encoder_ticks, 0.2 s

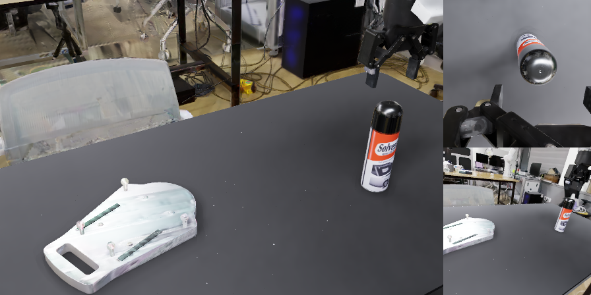R joints -13 5 -10 -130 3 134 -25, 489 -198 222, 1 1 -100, -1 100 1, 88. Camera -139 426 611, 77 -35 -54, -42 -91 0
1901,2103,1939,571,2078,3573,1759,88

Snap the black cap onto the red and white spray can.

1902,2076,1937,567,2063,3546,1777,87
